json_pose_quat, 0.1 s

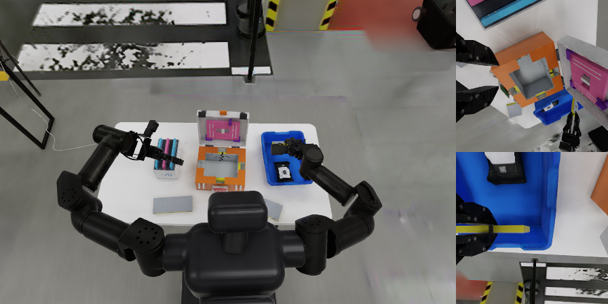R 584 -324 135, 62 3 -78, 78 2 62, 13. L 442 217 228, 2 -70 -71, -48 -63 61, 35. Camera -129 30 1339, 49 -3 -87, -3 -100 2
{"right": {"position": [0.584, -0.324, 0.135], "rotation": [0.227, 0.656, 0.678, 0.240], "gripper": 0.013}, "left": {"position": [0.442, 0.217, 0.228], "rotation": [0.364, 0.898, -0.225, 0.101], "gripper": 0.035}}

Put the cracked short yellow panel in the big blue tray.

{"right": {"position": [0.580, -0.327, 0.090], "rotation": [0.224, 0.657, 0.681, 0.234], "gripper": 0.000}, "left": {"position": [0.441, 0.216, 0.228], "rotation": [0.366, 0.897, -0.225, 0.101]}}
